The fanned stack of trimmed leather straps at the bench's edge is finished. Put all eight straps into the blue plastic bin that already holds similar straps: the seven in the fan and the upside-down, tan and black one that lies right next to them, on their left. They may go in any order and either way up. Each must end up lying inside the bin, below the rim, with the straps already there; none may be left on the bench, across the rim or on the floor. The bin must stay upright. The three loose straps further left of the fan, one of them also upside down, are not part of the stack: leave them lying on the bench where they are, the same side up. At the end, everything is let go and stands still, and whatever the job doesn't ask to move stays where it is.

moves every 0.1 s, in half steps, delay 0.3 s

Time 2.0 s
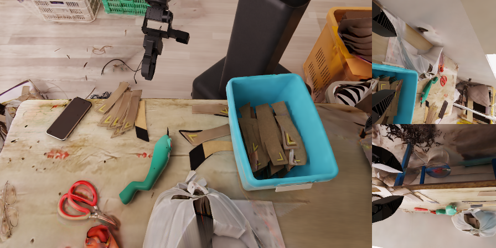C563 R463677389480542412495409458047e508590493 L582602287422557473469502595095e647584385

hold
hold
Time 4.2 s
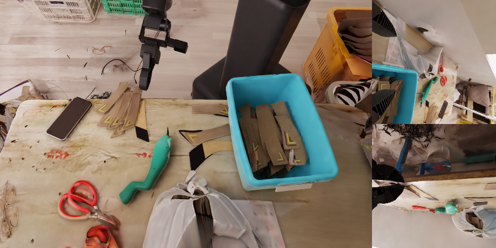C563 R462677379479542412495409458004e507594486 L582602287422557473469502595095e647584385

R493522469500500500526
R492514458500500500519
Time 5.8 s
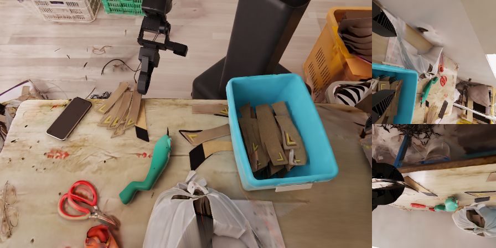C563 R462671371479542412495410458008e508594485 L582602287422557473469502595095e647584385

R501392463
R501434479
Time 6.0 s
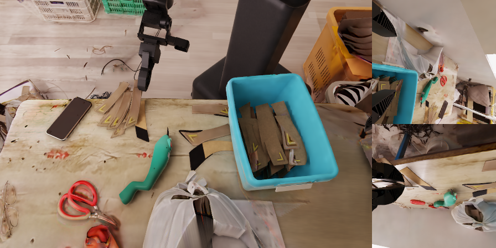C563 R463662369479543412494410457008e509593488 L582602287422557473469502595095e647584385

R498476494
R499502506
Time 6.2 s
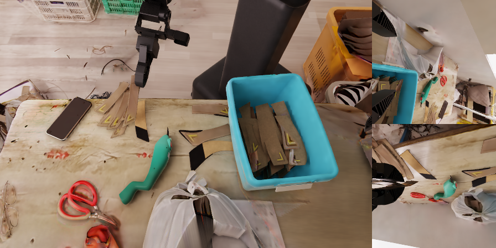C563 R463652365479543412494410457008e509592489 L582602287422557473469502595095e647584385

R498502504
R498502504
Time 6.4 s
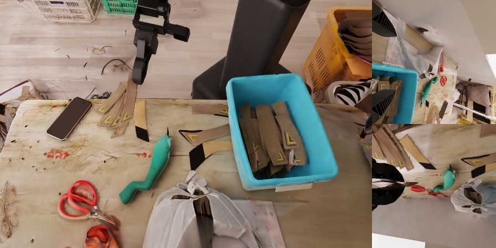C563 R463649364479542412495409458008e509592490 L582602287422557473469502595095e647584385

hold
hold
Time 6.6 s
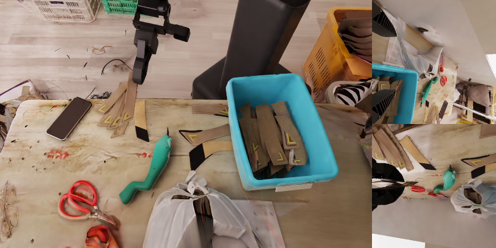C563 R463649364479542412495409458008e509592490 L582602287422557473469502595095e647584385

hold
hold
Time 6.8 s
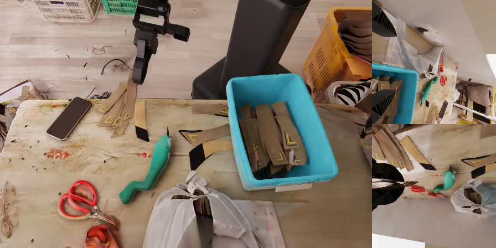C563 R463649364478542412495409458008e509592490 L582602287422557473469502595095e647584385

hold
R538470480499486498494
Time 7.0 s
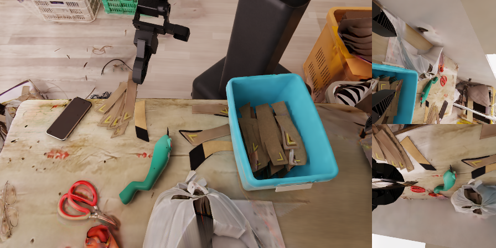C563 R463649365478542412495409458008e509592490 L582602287422557473469502595095e647584385

R575442460500472497494
R592422446497468497494
R591420444496468498494
R592424446497468500494
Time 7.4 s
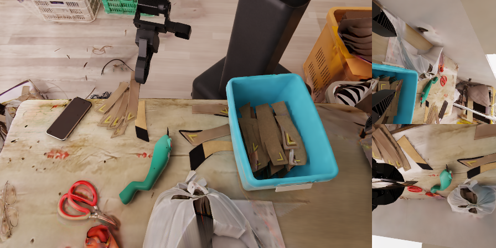C563 R470644362487543411497410457008e507591491 L582602287422557473469502595095e647584385

R591422447497468500494
R592422446497466497494
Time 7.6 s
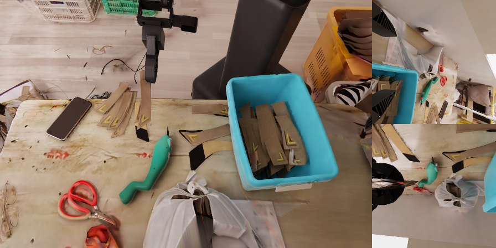C563 R479637356498543410501410457008e505591490 L582602287422557473469502595095e647584385

R592424446499468498494
R595430446497470500494
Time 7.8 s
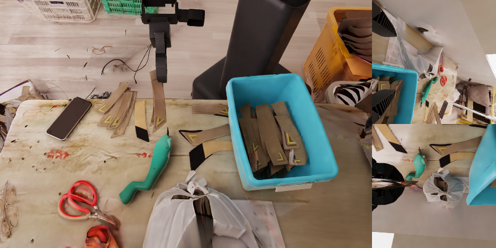C563 R488630352508543410505410458008e502592487 L582602287422557473469502595095e647584385

R601436449496470498494
R605450451497472500494
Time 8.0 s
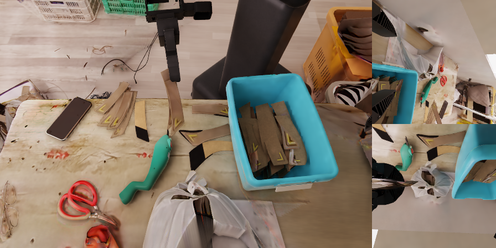C563 R497623346519543412509410458008e500593482 L582602287422557473469502595095e647584385

R608460452497474500494
R616474455499476498494
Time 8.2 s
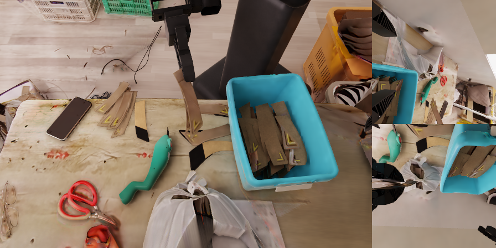C563 R508617342528542414512409460008e498594477 L582602287422557473469502595095e647584385

R617484457499478498494
R621490459499480498494
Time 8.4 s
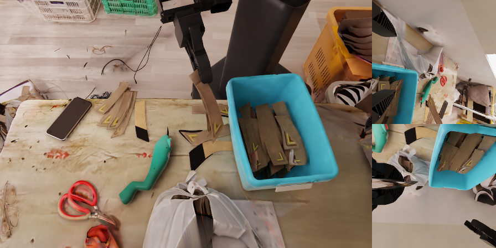C563 R518613337536541416516409462008e499596470 L582602287422557473469502595095e647584385

R621492459502480499494
R618498458502480499494e502500429
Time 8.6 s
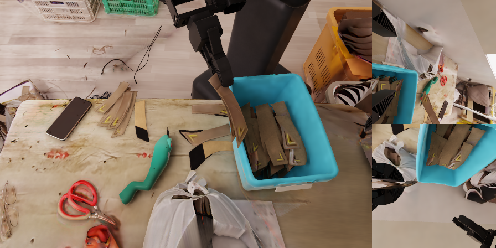C563 R530611333543541419518409463008e501598464 L582602287422557473469502595095e647584385

R612502461500480500494e493494431
R597522468501484502494
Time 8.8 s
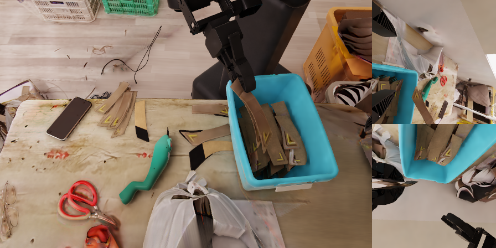C563 R542611329548541423520409464008e503599457 L582602287422557473469502595095e647584385

R587536471504486502494
R565562478507492505494e499492457
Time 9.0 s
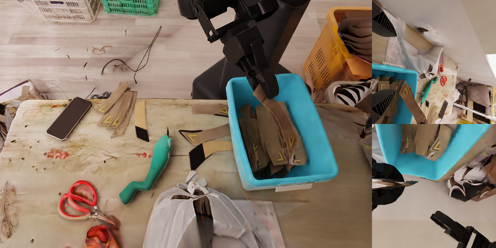C563 R553611324553541426522409465008e504599450 L582602287422557473469502595095e647584385

R550574485507494505494e491490464
R528588500510496510494
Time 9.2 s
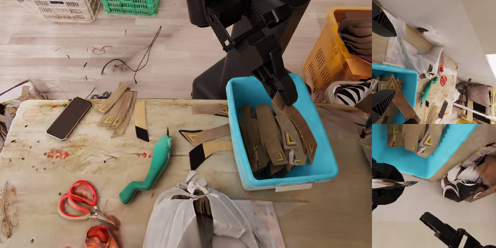C563 R562615321556542429523409465008e505598445 L582602287422557473469502595095e647584385

R514588504514498511494
R502580512516498513494
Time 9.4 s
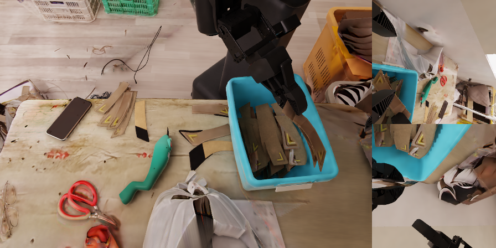C563 R567622320557544431525410463008e505598441 L582602287422557473469502595095e647584385

R493574516517500515494e479492486
R483570524518500516494e473490489
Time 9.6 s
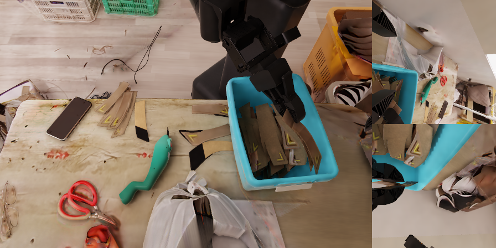C563 R568631320556550434529413459008e505598440 L582602287422557473469502595095e647584385

R478568530521498519494
R488538517512498511539
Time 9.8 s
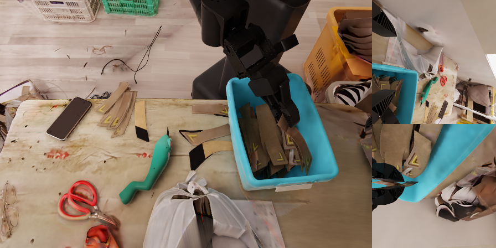C563 R567638322553556436532417454008e504597439 L582602287422557473469502595095e647584385

R498510504503498503539
R502500499500500500532
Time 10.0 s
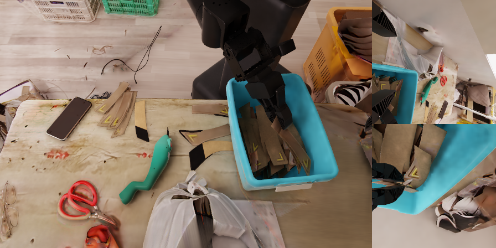C563 R565646325549565442538424448008e502596438 L582602287422557473469502595095e647584385

R502500499500500500514e489496496
Re488496494
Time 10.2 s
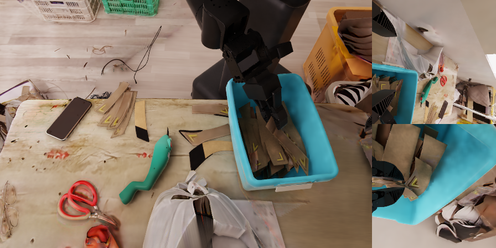C563 R565647326549566442539425447032e502596438 L582602287422557473469502595095e647584385

hold
hold
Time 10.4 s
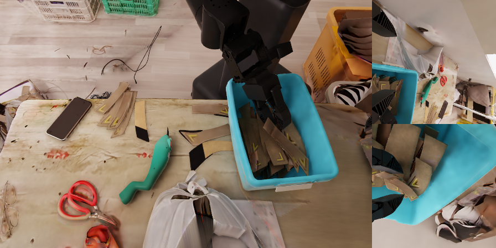C563 R565647325549566442538425446044e501596438 L582602287422557473469502595095e647584385

hold
R479476512
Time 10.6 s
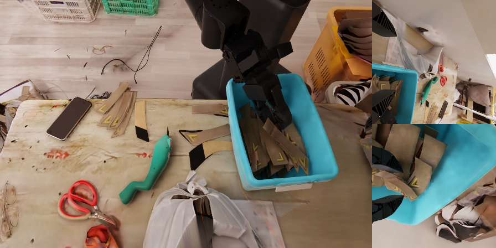C563 R565647325549566443539425447045e501596437 L582602287422557473469502595095e647584385

R456452525
R438428522497504500500
R439414513497506500500
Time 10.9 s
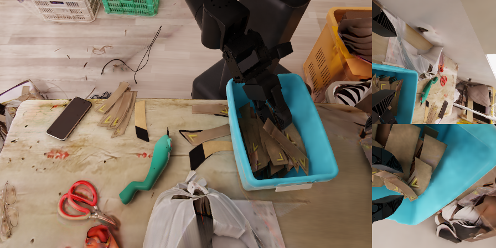C563 R564646327549566443539425447045e499596439 L582602287422557473469502595095e647584385

R430414513494512499500e453484538
R423422513493516501500e454484545
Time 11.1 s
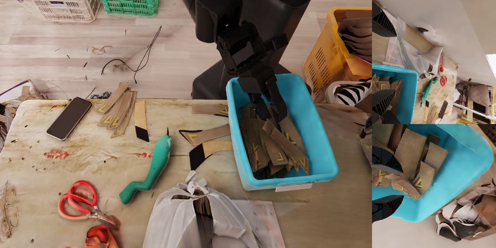C563 R558640330548566443539425446045e495595442 L582602287422557473469502595095e647584385

R413454532494524502500
R409474543490532500500
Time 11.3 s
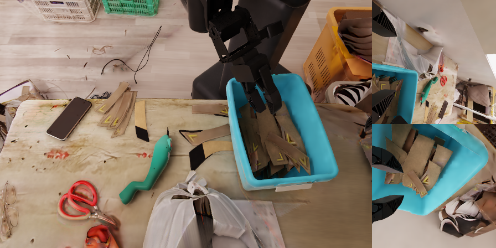C563 R551631331546565440536424446045e491594447 L582602287422557473469502595095e647584385

R401510565490540500500
R396524571488544502500
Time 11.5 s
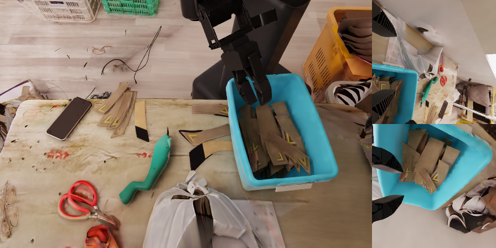C563 R542625333540564434533423445045e488592454 L582602287422557473469502595095e647584385

R397536576490544500500
R397536576489544499500
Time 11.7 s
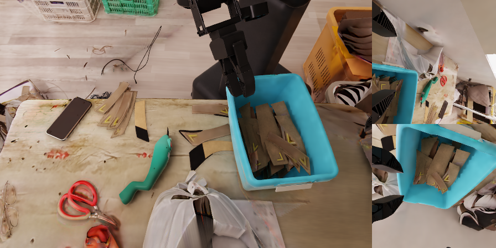C563 R531625339530561426525421445045e487591466 L582602287422557473469502595095e647584385

R397542576490544500500
R398550575493544503500
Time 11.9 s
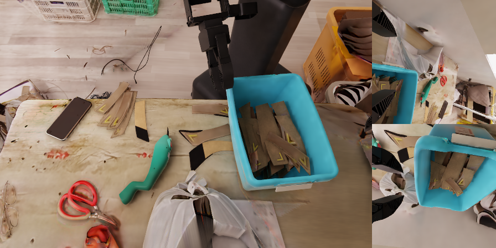C563 R519628346517557420517418445045e489589478 L582602287422557473469502595095e647584385

R403558571494542505500
R403568571495540504500
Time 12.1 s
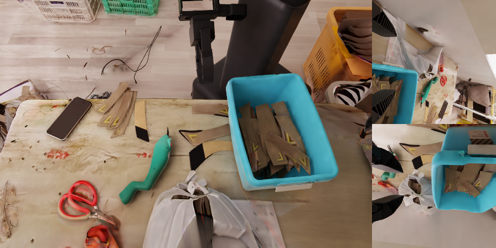C563 R508632353503553415508416447045e491586488 L582602287422557473469502595095e647584385

R401574572497540505500
R401576572496540508500e546506519
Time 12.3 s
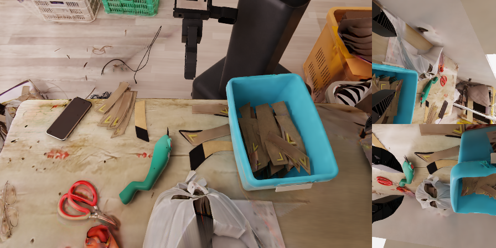C563 R498637360489550414502414449045e494584494 L582602287422557473469502595095e647584385

R404578570495538507500e550514508
R403580571497538505500
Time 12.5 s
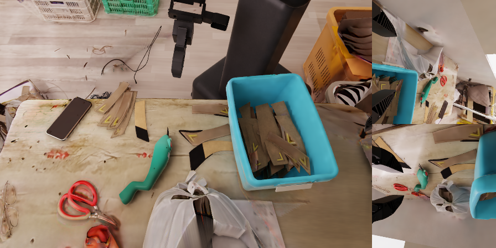C563 R487643366476548415497413452045e498584497 L582602287422557473469502595095e647584385

R405578564498536507500
R416574552498532507500
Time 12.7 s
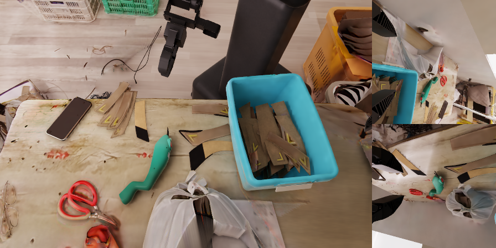C563 R478650373464544418493411455045e503585498 L582602287422557473469502595095e647584385

R430574534498524504500
R437572520500518503500
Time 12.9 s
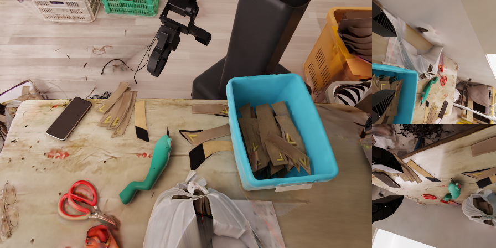C563 R468658379452542423490410457045e507587497 L582602287422557473469502595095e647584385

R447568504500510503500
R455568495
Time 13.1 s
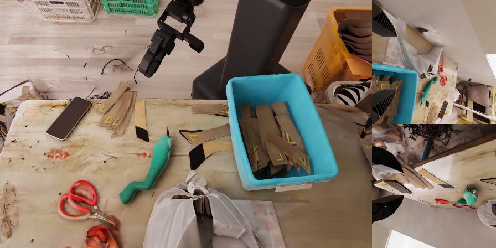C563 R461665383445541427487410459045e509590494 L582602287422557473469502595095e647584385

R471540495
R486512499
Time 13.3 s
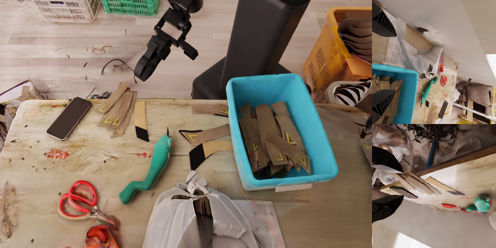C563 R456672384442540429486409460045e510593489 L582602287422557473469502595095e647584385

hold
hold
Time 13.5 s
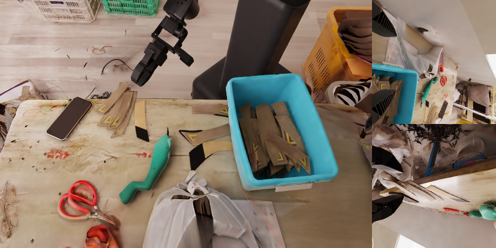C563 R453677383441540430487409460045e509594485 L582602287422557473469502595095e647584385

hold
hold
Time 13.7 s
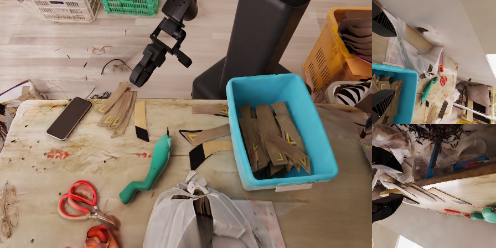C563 R452677383441540430486409460045e509595484 L582602287422557473469502595095e647584385

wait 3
R477508478
R456514456
R450508448
R458508454
R472502466
